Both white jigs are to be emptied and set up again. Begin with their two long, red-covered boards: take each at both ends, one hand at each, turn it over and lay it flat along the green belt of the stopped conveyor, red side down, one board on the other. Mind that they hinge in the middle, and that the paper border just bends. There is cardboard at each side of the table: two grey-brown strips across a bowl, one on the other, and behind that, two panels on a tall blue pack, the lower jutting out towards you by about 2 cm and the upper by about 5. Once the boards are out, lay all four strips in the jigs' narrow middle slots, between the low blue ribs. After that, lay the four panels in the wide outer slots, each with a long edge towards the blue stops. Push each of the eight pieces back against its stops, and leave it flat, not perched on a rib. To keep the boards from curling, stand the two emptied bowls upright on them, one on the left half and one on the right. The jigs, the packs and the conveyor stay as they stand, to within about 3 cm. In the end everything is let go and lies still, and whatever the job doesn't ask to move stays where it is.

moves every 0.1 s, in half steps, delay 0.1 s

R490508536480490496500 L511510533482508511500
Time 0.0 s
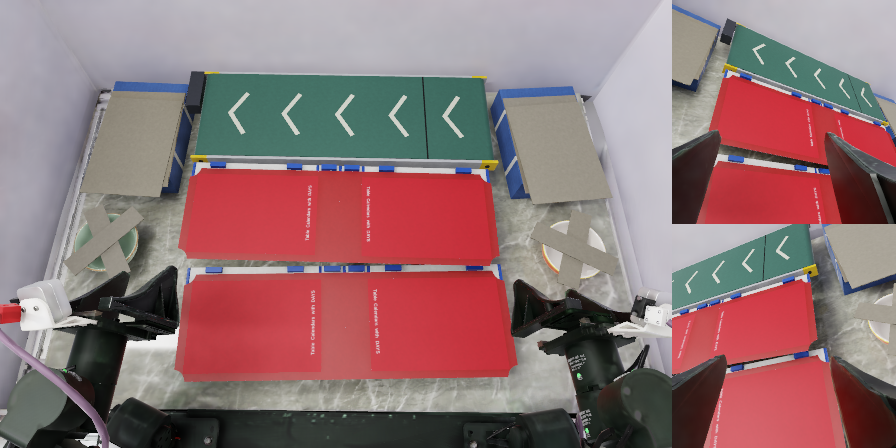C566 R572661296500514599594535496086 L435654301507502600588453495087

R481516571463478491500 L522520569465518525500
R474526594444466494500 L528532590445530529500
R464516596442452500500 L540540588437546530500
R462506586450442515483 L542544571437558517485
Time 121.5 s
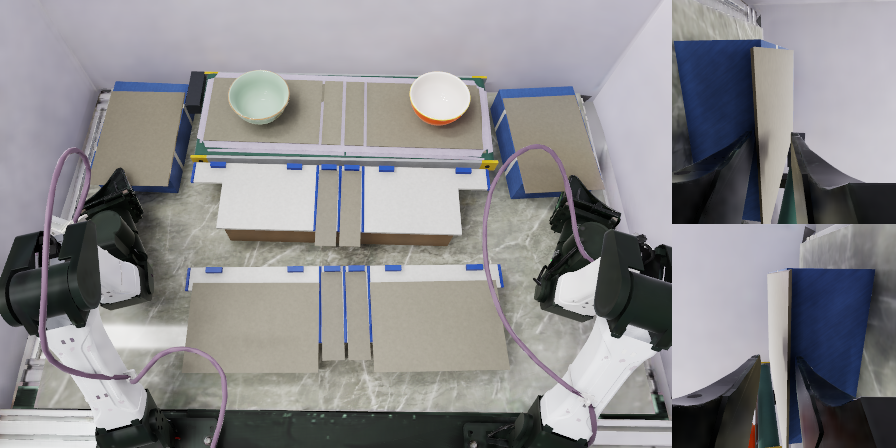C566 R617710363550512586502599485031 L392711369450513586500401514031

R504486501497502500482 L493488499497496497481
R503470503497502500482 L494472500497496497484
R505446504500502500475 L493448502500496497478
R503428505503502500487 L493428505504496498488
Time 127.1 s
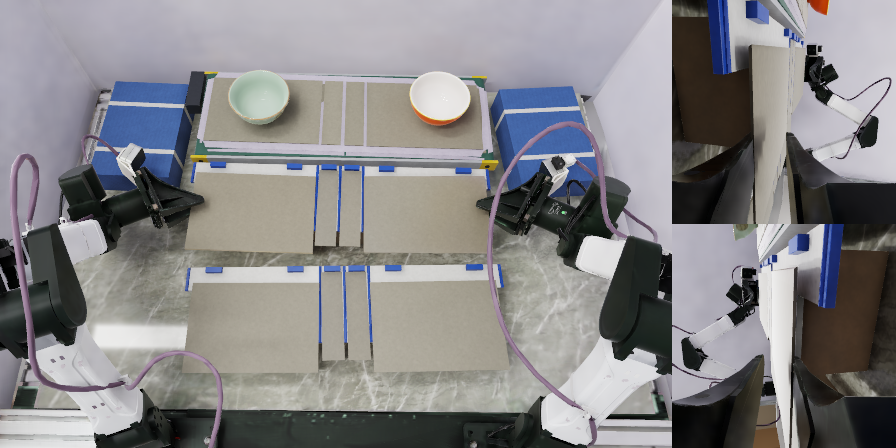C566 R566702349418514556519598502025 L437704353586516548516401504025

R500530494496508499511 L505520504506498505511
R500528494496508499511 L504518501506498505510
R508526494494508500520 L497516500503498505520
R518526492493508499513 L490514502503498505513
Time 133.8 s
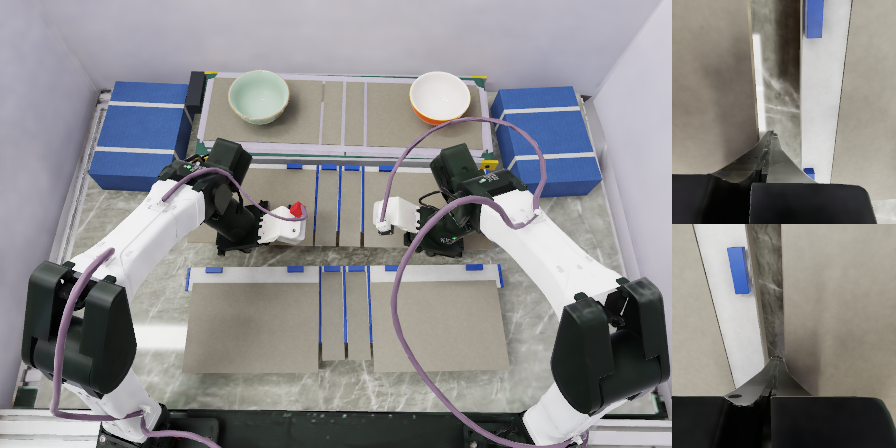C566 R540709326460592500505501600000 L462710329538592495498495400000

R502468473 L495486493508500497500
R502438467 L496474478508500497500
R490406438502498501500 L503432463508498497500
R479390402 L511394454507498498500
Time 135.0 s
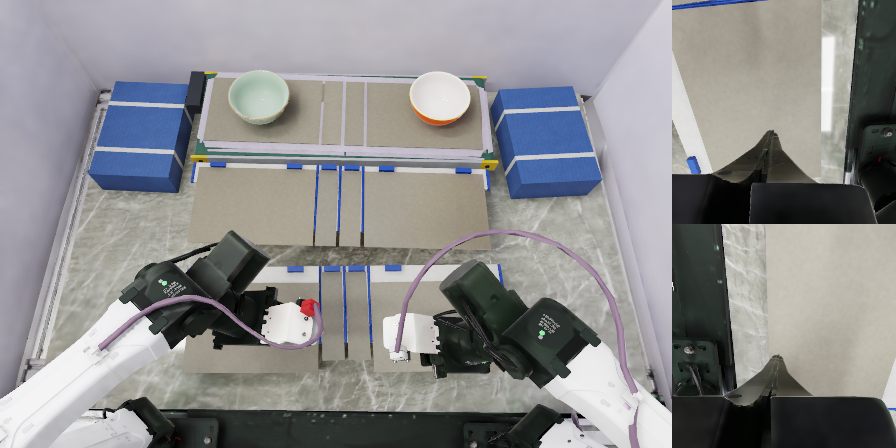C566 R542696275458591499496499600000 L468694285539592497492500400000

R507586480498512499500 L478582425498476499500
R499580502502510501500 L490582462501478496500
R490566515504508501500 L505572497504482495500
R487556518506506502500 L515568513505486494500
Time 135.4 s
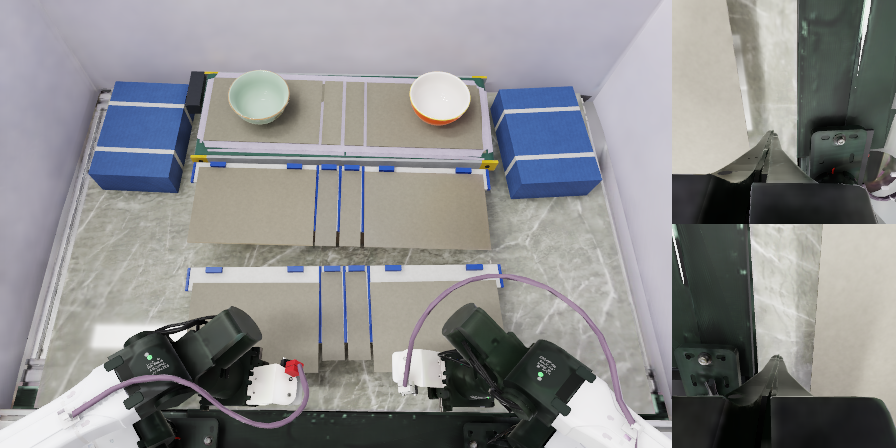C566 R545710267460591497499502600000 L462707268537593496497496400000

R485534524506504502500 L520550520507490492500
R486516525 L521538521507492492500
R488504535 L520518528508492494500
R494502543 L516506533507494495500
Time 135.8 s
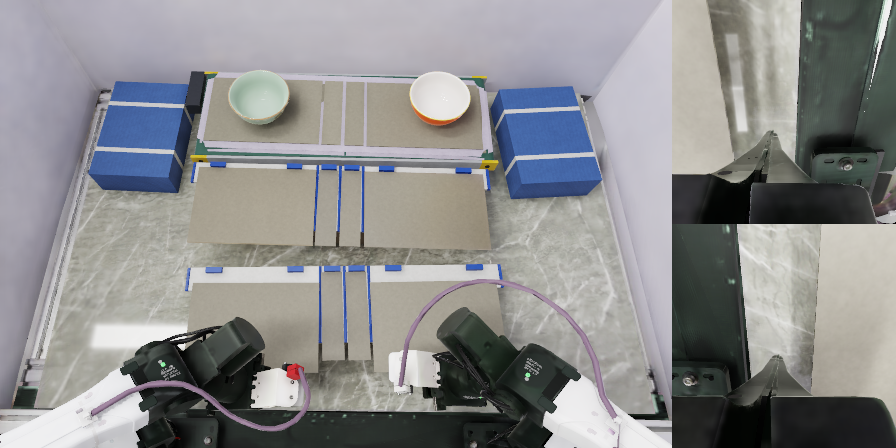C566 R544715269459591499499501600000 L462716268538592497500496400000

R496500550 L513500543507494495500
R492494554 L510498549505494497500
R485488556505496504500 L509494553505498497500
R480480560506494508500 L514490554504500495500
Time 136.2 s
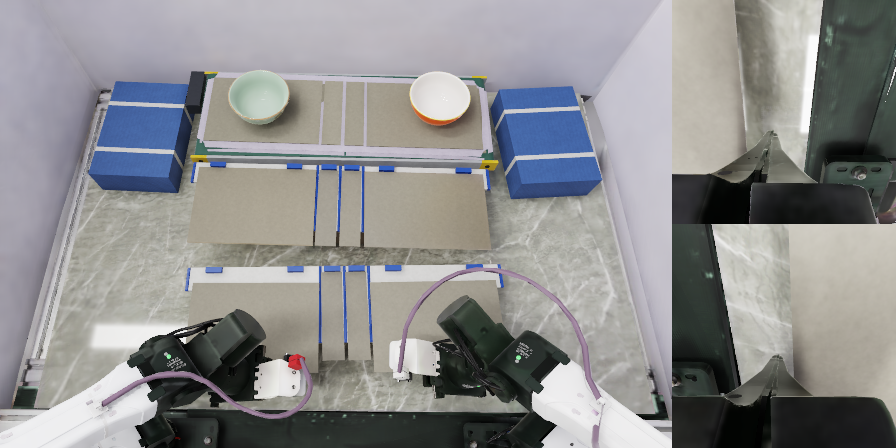C566 R546718273462593498502503600000 L462718272537593498503497400000

R480478560506494508500 L520484557507502492500
R480480557506496508500 L522480557506504490500
R480482544506496508500 L522482551508504491500
R481484534506496508500 L520482544505504491500
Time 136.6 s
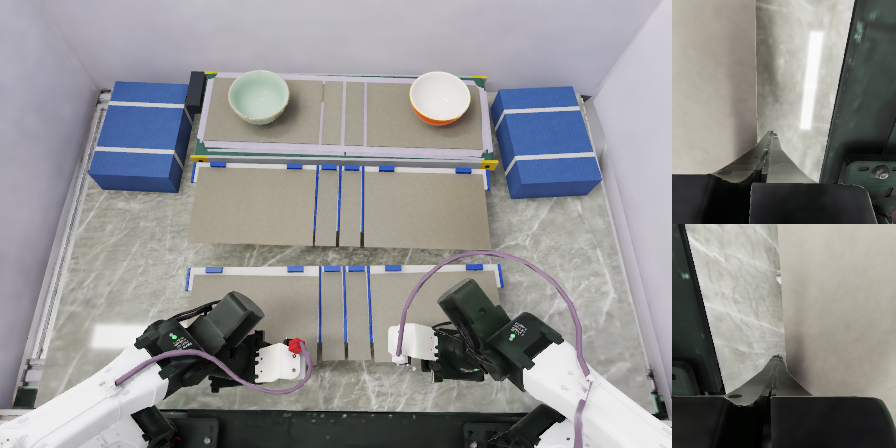C566 R546717278462592498502504600000 L462719277536593498505496400000

R483484525508496507500 L519484536507504492500
R483482522509496508500 L519482536509504492500
R485482502508498507500 L520482526512502492500
R485480481508498507500 L518480516514502493500
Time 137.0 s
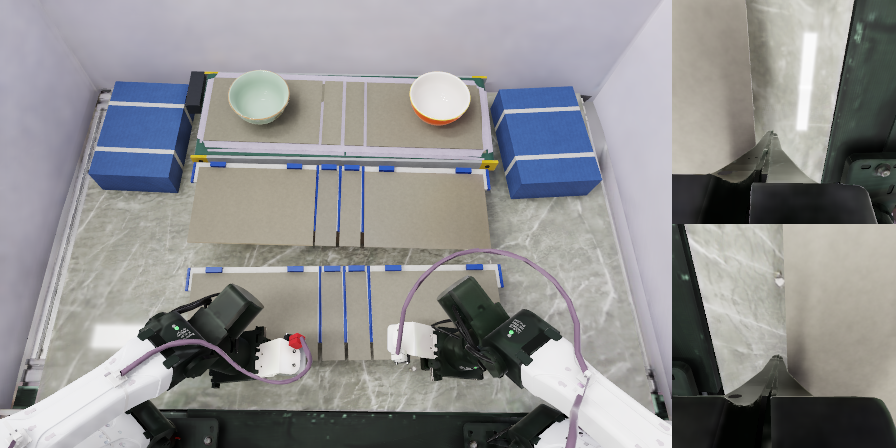C566 R546717278462592497501504600000 L462719278537593495503493400000

R486450477508500507500 L520472499512500492500
R493428475 L516464485512498492500
R515396498495526496500 L511428488508492497500
R524360524495548493500 L500398494503484500500
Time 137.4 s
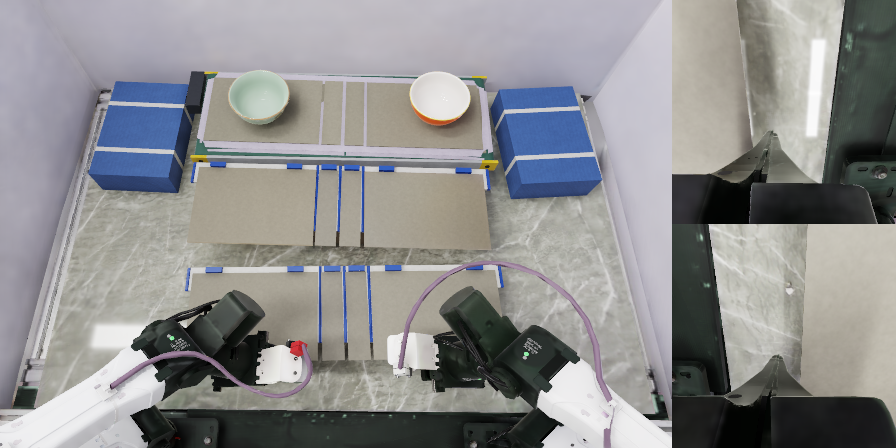C566 R543710275457590501499498600000 L464715276541591498500499400000

R541362538497570492500 L479372524500458506500
R559386538495584490500 L462360544500436506500
R574420527489592491500 L437382548496418507500
R577434524489596491500 L421404545495408509500
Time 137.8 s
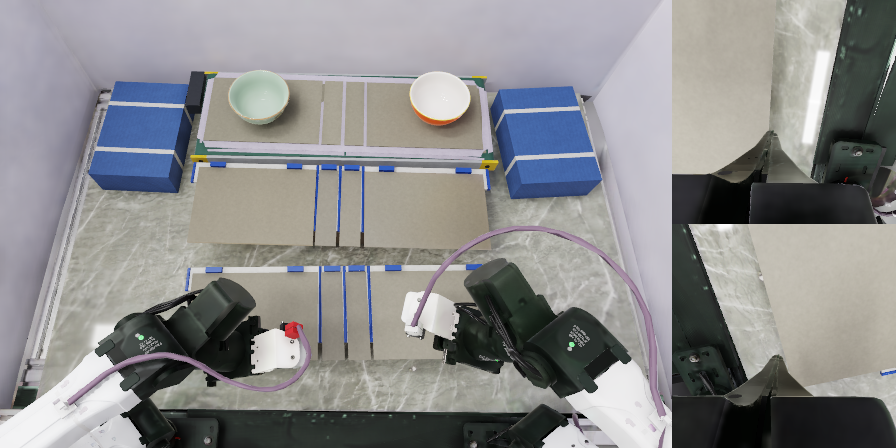C566 R546690281458590515527496596000 L464697280543590508515502401000

R573436526494596495514 L415426537493406508514
R570434529498596499513 L416432533496406505506
R571438528502596501526 L416436533499404502517
R574440527503598503514 L417438531501404498508
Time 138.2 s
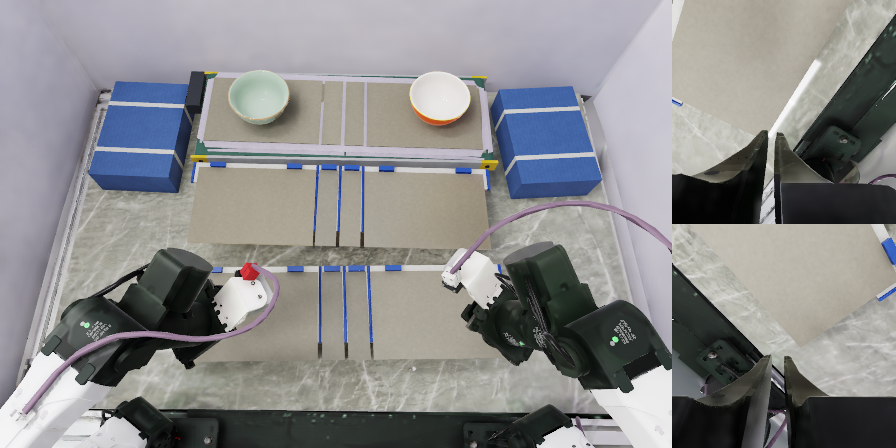C566 R556681285470591530566498575015 L453685287534591524556501417009

R575442523506596505523 L414440529503404497524
R578444523508596507514 L414442526505404497515
R586446517510596506525 L408444521507406495525
R593444515512594505516 L406446516508406497515
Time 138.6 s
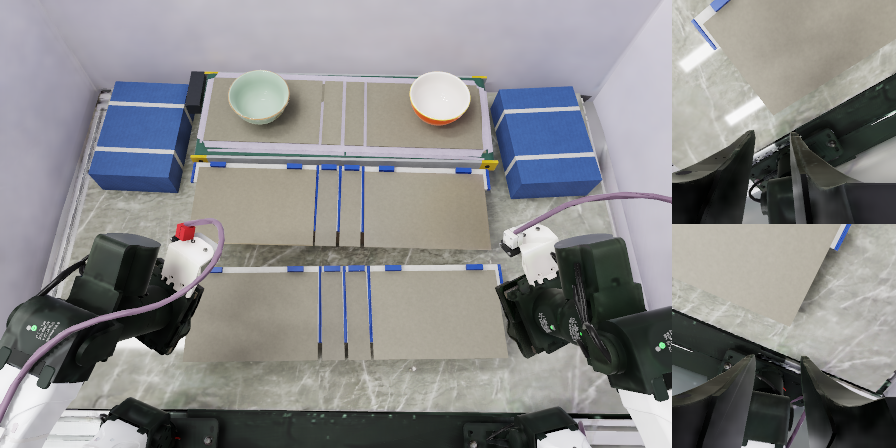C566 R567674288484589543593499538041 L442677291522590538587500450033

R584454510510574504529 L394450509510412495526
R570464508509552502518 L390452505510420498517
R543476506506528500527 L419464501508446499537
R523482507503512500515 L457474500506472500526
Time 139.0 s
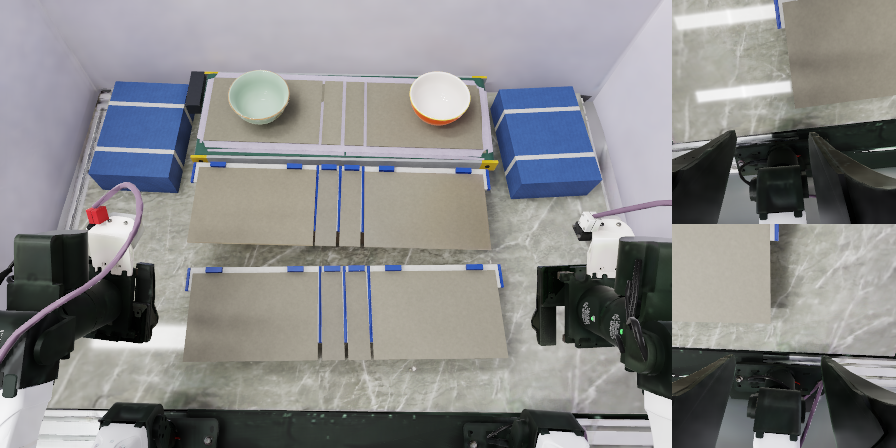C566 R579670288499587549600500502074 L426672292504588547600499493065

R509482508504504498510 L490484502504494501518
R506482511 L495486503
R506482511 L496486505
R506482511 L495486506
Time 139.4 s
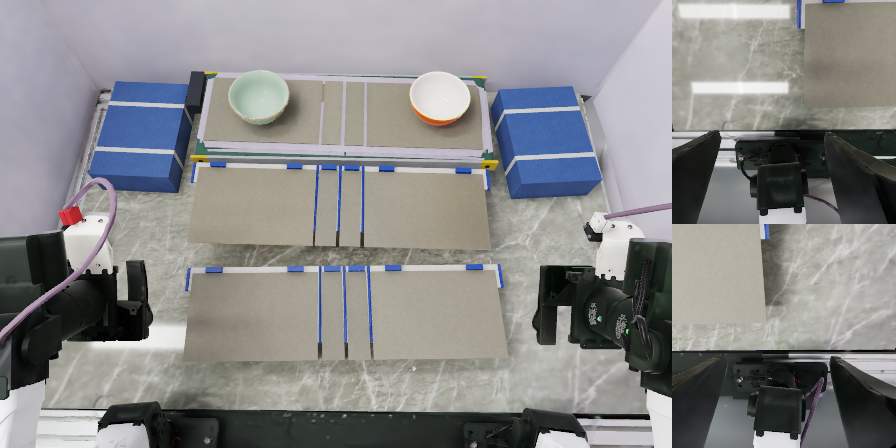C566 R580670288500587549600501498086 L423671292501588548600499500086

R505484510 L496486505
R505490507 L496488505
R505498504 L497494503
R503502503
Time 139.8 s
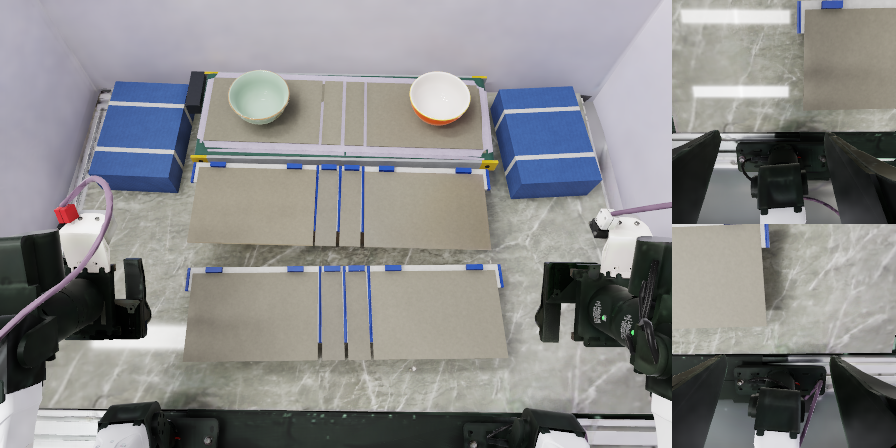C566 R580667289501585552600500498086 L423669292501587550600499500086

R503502503
hold
hold
hold
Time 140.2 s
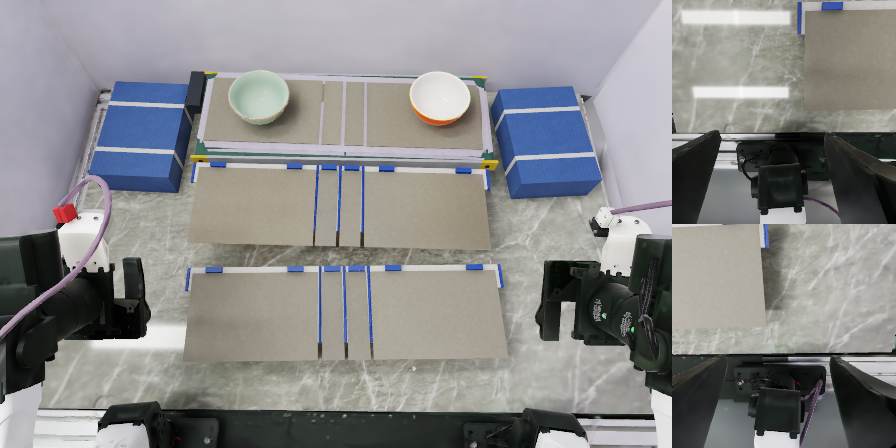C566 R580667289501586551600500498086 L423669292501587550600499500086

hold
hold
hold
hold
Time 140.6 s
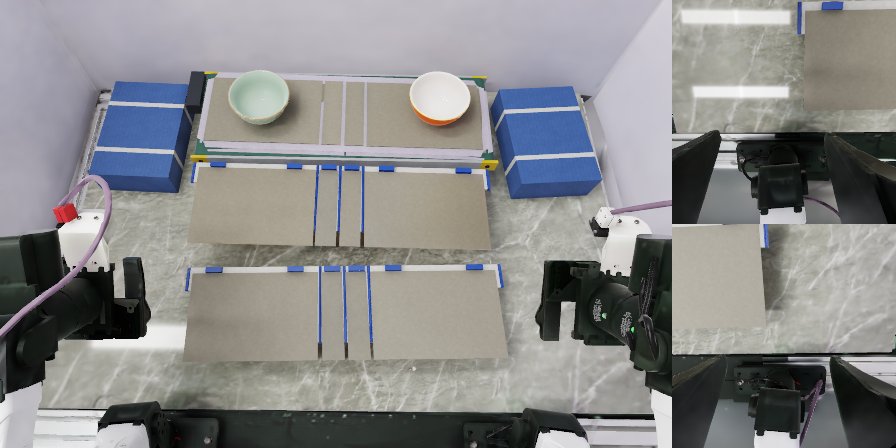C566 R580667289501586551600500498086 L423669292501587550600499500086

hold
hold
hold
hold
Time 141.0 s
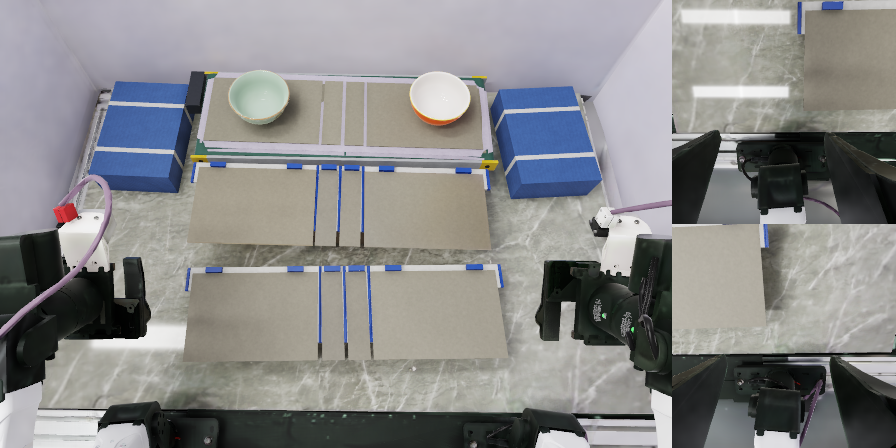C566 R580667289501586551600500498086 L423669292501587550600499500086

hold
hold
hold
hold
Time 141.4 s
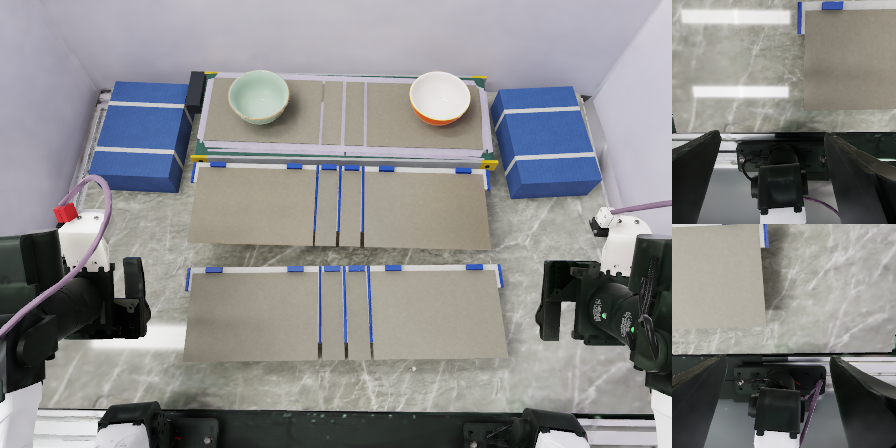C566 R580667289501586551600500498086 L423669292501587550600499500086

done
